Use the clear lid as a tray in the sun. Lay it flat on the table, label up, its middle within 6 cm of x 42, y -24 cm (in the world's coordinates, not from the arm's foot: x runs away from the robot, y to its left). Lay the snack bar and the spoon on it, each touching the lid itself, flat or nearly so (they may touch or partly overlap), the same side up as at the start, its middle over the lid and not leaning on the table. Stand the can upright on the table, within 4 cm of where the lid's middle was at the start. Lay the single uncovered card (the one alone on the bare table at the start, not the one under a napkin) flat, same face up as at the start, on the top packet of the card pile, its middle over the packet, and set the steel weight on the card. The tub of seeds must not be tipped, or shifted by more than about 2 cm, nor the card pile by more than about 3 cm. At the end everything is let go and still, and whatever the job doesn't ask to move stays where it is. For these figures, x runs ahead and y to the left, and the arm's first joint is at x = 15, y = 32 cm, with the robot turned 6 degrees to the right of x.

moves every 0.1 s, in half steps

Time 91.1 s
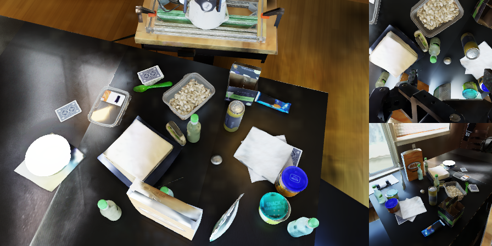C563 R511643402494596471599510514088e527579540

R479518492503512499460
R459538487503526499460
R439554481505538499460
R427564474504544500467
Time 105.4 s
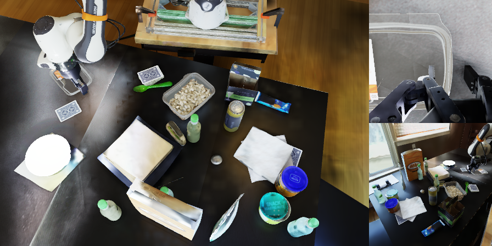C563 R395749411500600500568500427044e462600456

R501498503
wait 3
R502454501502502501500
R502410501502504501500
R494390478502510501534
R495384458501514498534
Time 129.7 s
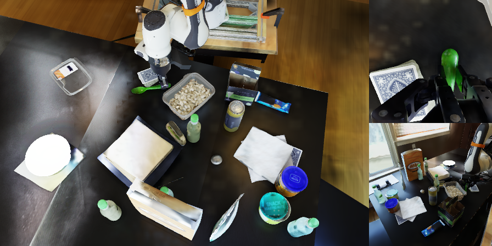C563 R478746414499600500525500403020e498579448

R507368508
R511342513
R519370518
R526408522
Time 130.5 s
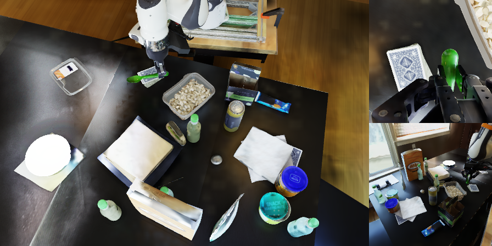C563 R477726414500600500527500404020e510567467

R515488514
R509488508
R505490503
R502494501
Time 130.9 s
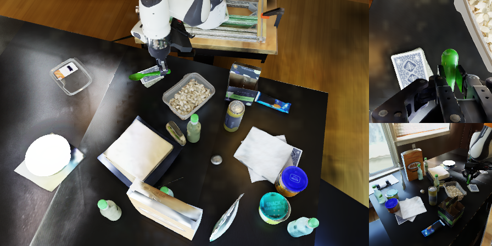C563 R479725415500600501526501403020e511566469

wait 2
R498504499
R497504498
R497504498
R497504498
R497504498
R497504498
R497504498
R469496501500508500490
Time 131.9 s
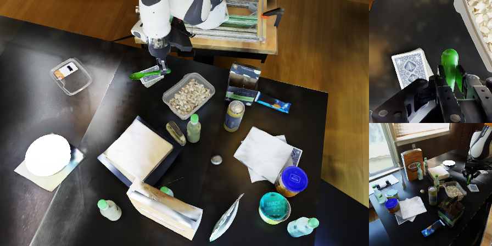C563 R479724415500600501525501403020e511566470

R440488504500518500490
R419482504500524500490
R405482505500528500490
R400484504500530500490
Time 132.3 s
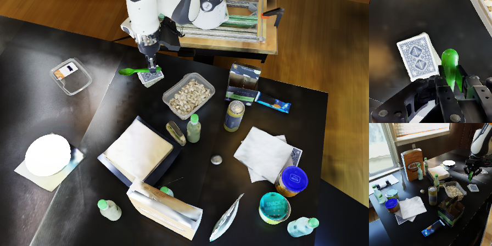C563 R468722417499600500515500401020e509566471

R402488505501530498490
R403492504501530498490
R403496504501532498490
R407498501501532498490
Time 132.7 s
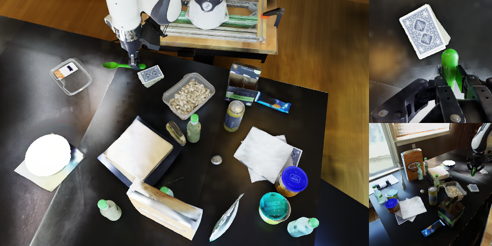C563 R454720418499600501500501400020e506567470

R405500500501532498490
R403500499501532498490
R403502499499532497490
R403502499499532497490
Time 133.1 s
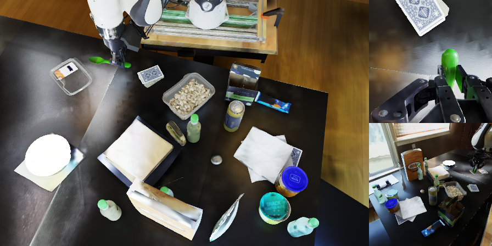C563 R439719420499600501485501401020e502568467

R402502498499532497490
R403502499499532497490
R403502496499532497490
R402502498499532497490
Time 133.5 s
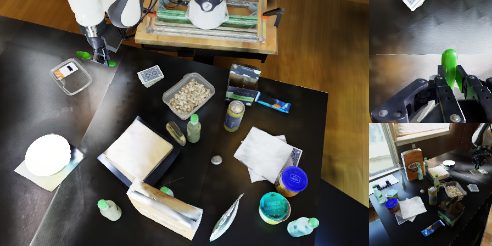C563 R425718421499600502470501405020e497571464

R403502496499532497490
R403506496499532497490
R401510495498532496490
R404514495498530496490
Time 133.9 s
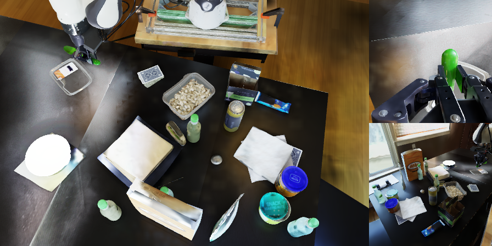C563 R411717423499600502456501410020e491575460

R406530494498532496490
R409546493498532496490
R416556493498532496490
R433576488498532496490
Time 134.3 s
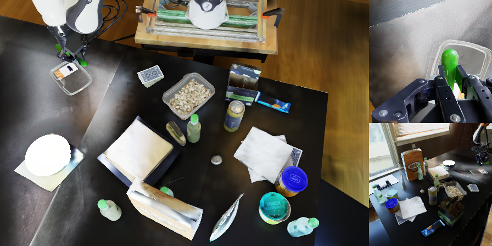C563 R400721424499600502444501417020e485580455

R448592486497532498490
R462598482497530498490
R473596479496524500490
R478586478495520501490
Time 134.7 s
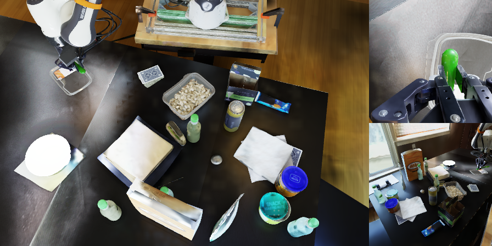C563 R395733425501600504433504426020e478589449

R483572478495516501490
R484558479494512503490
R486546480492510502490
R489538480492510502490
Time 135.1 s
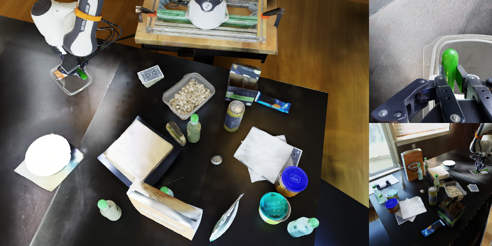C563 R394742425502600504429504430020e474596446

R490532482492508502490
R490524482492508502490
R491524481492506502490
R492524482492506502490
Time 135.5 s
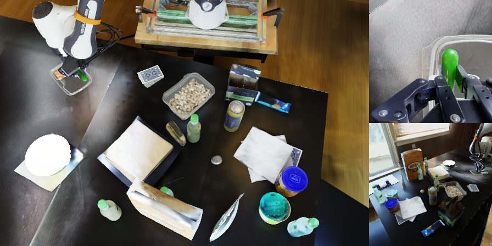C563 R393745425502600504428504431020e472598445

R492528482492504502490
R492526482494504503490
R492520482494504503490
R492514482492504502490
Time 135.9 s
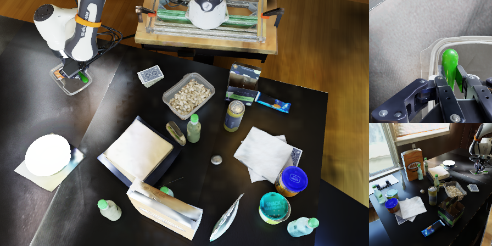C563 R393747425502600505428504431020e472599444

R492510482492504502490
R494508483492504502490
R494508483492504502490
R495508488495502501490
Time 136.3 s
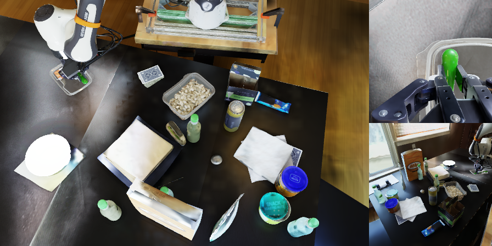C563 R393748423501600502427502432020e471600445

R497506494496500502514
R498506496497498501510
R499506497500498500510
R500504500
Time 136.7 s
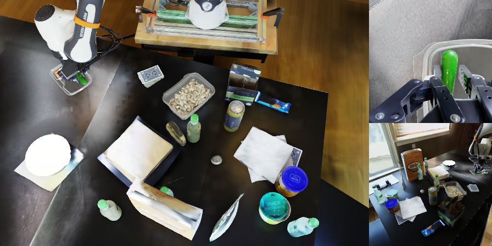C563 R392748422501600501426501433030e470600445

hold
hold
hold
hold
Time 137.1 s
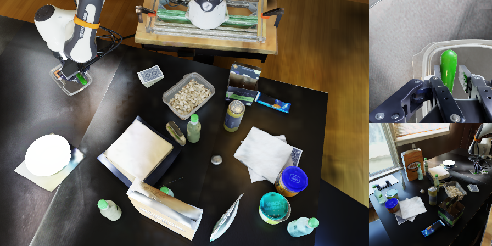C563 R392748422501600501426501432030e470600445

hold
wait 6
R503458502500498500500
R503412502500496500500
R538388490500490500540
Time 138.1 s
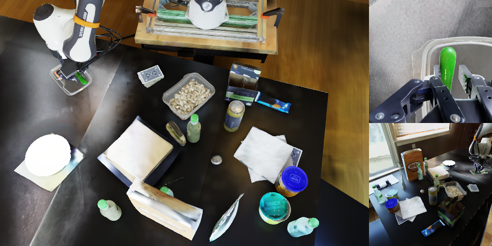C563 R391746422500600502427501431031e472599445

R575372474498484499540
R607388472499482497540
R625412476499484497540
R625432485501486498538
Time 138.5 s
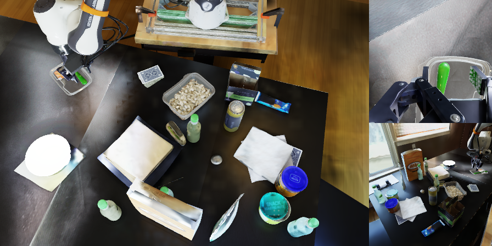C563 R401734415500600500434501425063e481589446

R621444492501488498529
R614448490502488501521
R608450489501490503512
R608450486500490504500
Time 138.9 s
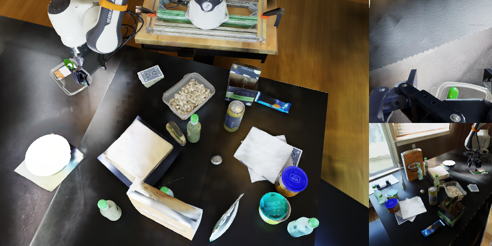C563 R416730411502600502441503420088e489583448

R606452485500492504500
R606452485500492504500
R604452484498492503500
R604452484497490505500
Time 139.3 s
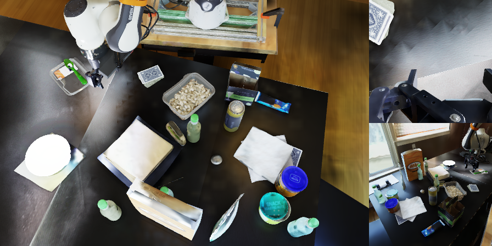C563 R429727407503600503445504416088e495578450

R604452484497490505500
R604454484497490505500
R605454483497490505500
R602456483495492504500
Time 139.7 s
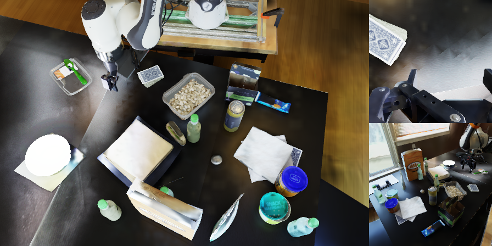C563 R444724401502600503453504412088e502574453

R602456483495492504500
R602456483495490504500
R603458482495490504500
R604458480495490504500
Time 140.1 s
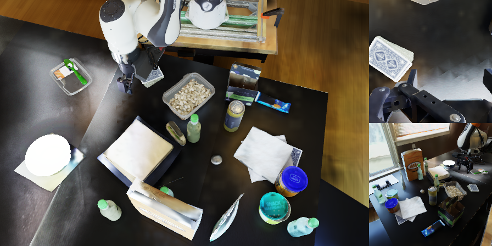C563 R458720397502600503459504409088e507571457

R605458478495490504500
R604460480495490504500
R604460480495490501500
R603460482495490501500
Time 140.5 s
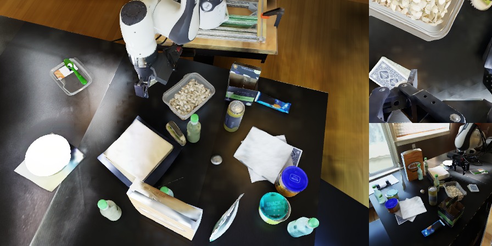C563 R470718392501600503464503407088e511569460

R602460483496490502500
R601458485496490502500
R603458486499490502500
R602458488499490502500
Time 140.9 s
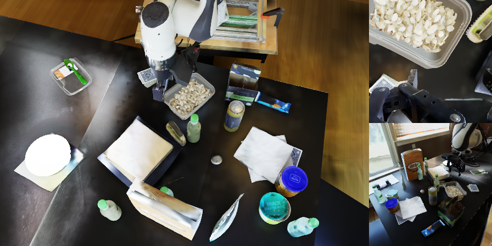C563 R486714386501600502472502404088e515567463

R599460489499490502500
R599460489499490502500
R597460489499490502500
R593460487498490503500
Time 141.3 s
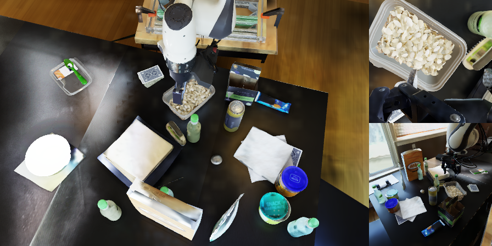C563 R500712382502600502479502402088e518566464

R592460485498490503500
R590460481500492504500
R588460480500492504500
R588460477500490504500
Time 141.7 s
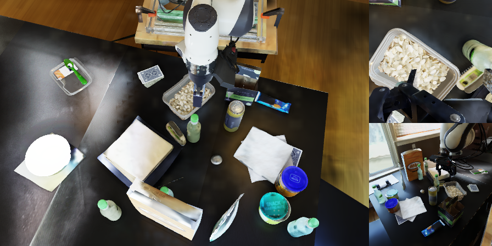C563 R515709377502600501486502401088e521566465

R586462476500490504500
R586464476500490504500
R586468476500490504500
R579472476500492504500
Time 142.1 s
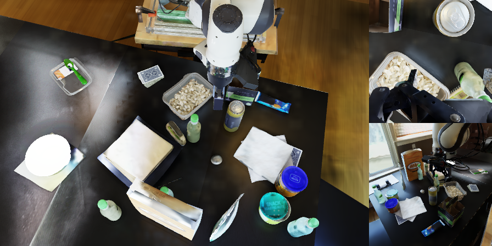C563 R529705373502600501493501400088e523566465

R557478482500494504500
R546486485500496504500
R538490487
R537492489501498505500
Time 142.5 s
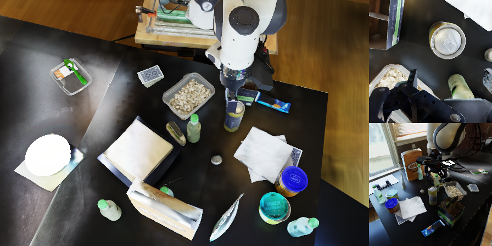C563 R537705370502600501497501400088e525567463

R534490490
R528490491
R523488493500500504500
R519488495
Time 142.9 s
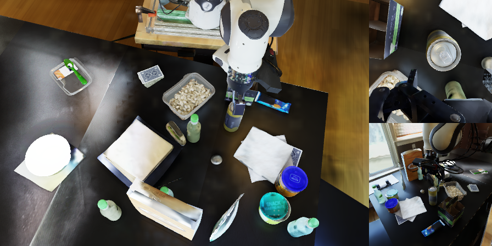C563 R541705368502600502500502400088e527568461

R516488496
R518488497499500506500
R518488497
R512488500
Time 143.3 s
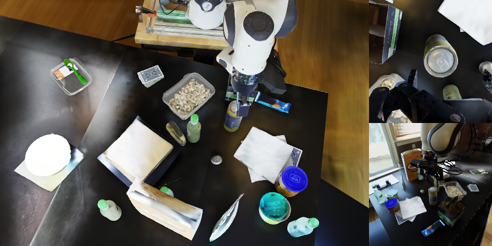C563 R544705367502600501501501400088e527568460

R506488501
R499486502500504504500
R498486503500504504500
R498486503500504504500
